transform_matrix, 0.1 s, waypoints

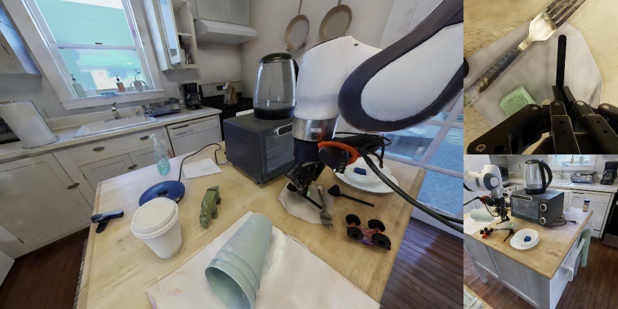R 514 67 49, -2 -1 -100, 24 97 -1, 7. Camera 381 411 351, 71 -53 -47, -63 -77 -7
matrix: -0.971 0.237 -0.023 0.514 0.237 0.972 -0.009 0.067 0.020 -0.014 -1.000 0.049; gripper: 0.007

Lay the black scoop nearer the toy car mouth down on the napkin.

matrix: -0.972 0.234 0.000 0.522 0.234 0.972 0.002 0.067 0.001 0.001 -1.000 0.016; gripper: 0.000
